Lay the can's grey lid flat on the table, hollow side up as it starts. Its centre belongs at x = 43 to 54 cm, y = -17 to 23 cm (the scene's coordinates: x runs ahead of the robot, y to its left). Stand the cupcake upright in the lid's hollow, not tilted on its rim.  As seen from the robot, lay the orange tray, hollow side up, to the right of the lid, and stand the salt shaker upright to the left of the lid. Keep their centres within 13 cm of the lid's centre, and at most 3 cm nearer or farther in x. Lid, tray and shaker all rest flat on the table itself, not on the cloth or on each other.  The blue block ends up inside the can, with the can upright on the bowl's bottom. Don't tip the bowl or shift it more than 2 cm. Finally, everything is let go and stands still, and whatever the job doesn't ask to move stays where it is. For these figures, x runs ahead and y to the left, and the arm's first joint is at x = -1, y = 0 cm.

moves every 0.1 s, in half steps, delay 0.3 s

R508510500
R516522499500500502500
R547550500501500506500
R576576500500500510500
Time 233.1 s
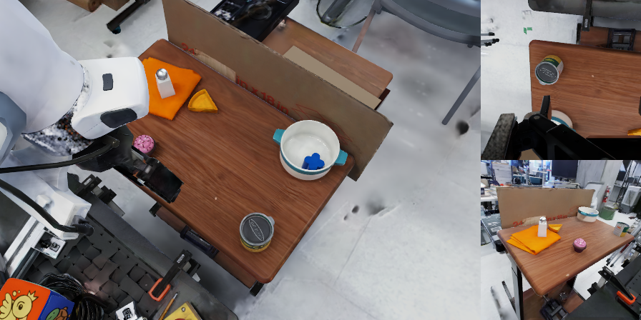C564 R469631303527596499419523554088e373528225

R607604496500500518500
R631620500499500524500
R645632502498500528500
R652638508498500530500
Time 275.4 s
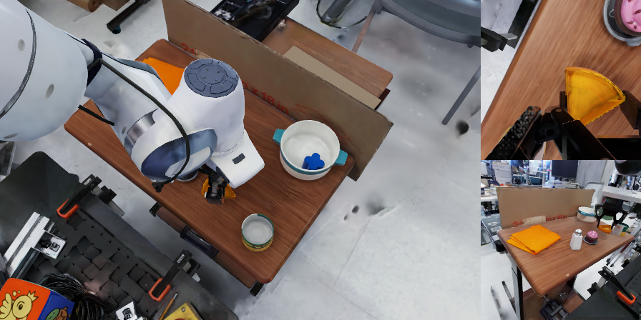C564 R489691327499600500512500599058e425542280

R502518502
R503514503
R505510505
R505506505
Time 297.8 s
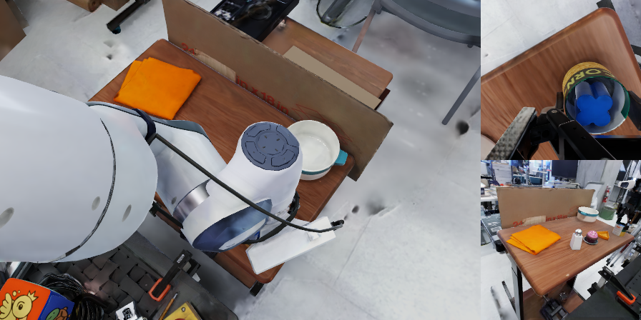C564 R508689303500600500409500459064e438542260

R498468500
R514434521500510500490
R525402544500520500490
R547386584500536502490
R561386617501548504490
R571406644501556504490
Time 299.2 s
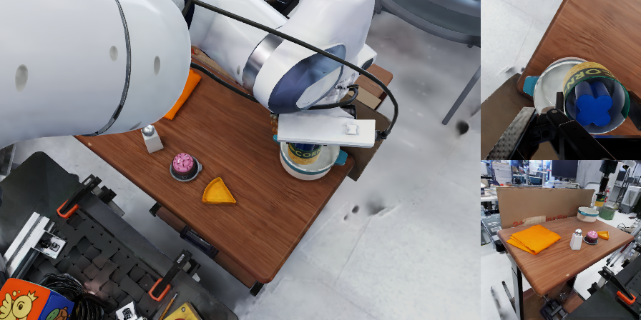C564 R533664342503600498401503513064e443552274

R505516513503504507490
R498504510503504507490
R494498509503502507490
R492500507503502507490
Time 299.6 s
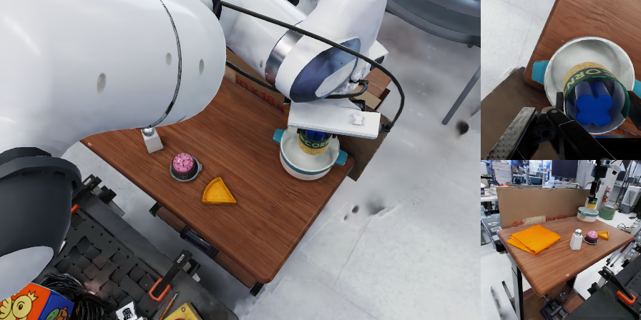C564 R538670347503600498402503519064e448560279

R490502506503502507490
R493502505503500507490
R495504503
hold
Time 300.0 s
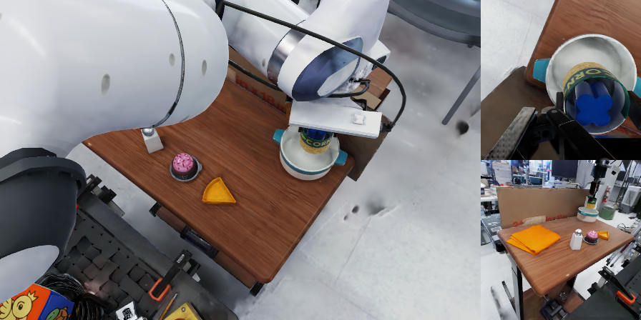C564 R538670348501600499402501520064e448561280

hold
hold
hold
hold
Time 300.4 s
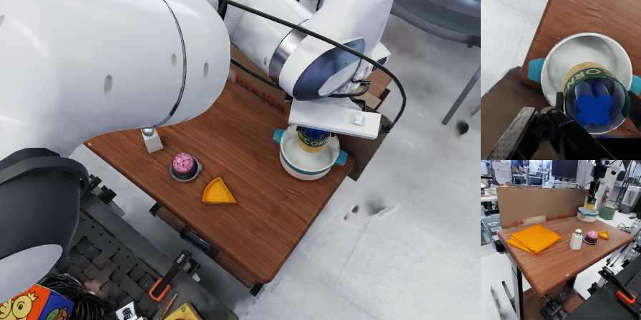C564 R537670348499600500402500520064e448562280

hold
R500512498
R500524498
R500552498
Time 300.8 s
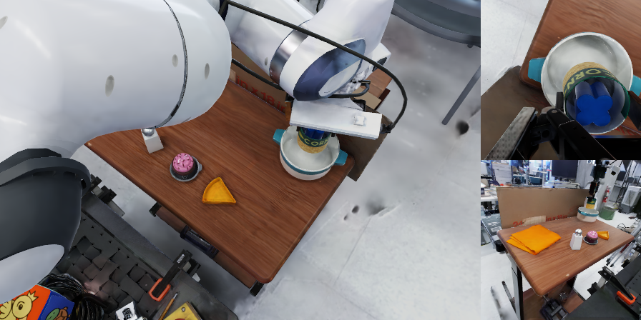C564 R537670348499600500402499519064e449562280

R500576500
R503580503
R507574504
R509556504
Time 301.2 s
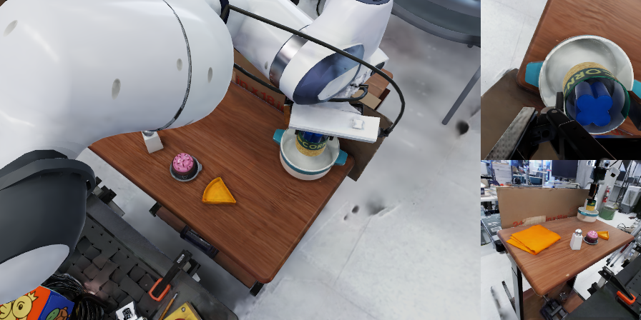C564 R536675347498600499402498519064e450564280

R509540506
R511524506501500494490
R511516506501500494490
R511512506501500494490
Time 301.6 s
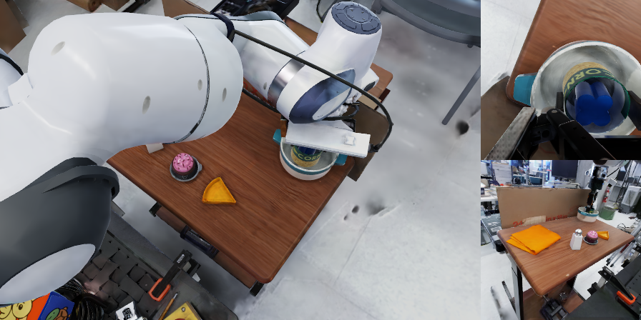C564 R536686347497600499402497519064e452568282

R509510506501500494490
R509508506501500494490
R509506506501500494490
R509504506501500494490
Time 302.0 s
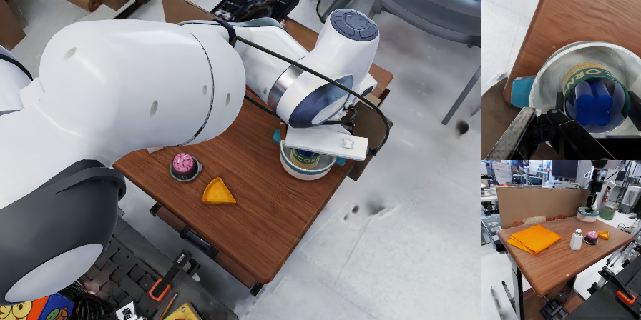C564 R536688347497600499402497520064e452570282

R509504504501500494490
R509504504
R505504503
R504502501
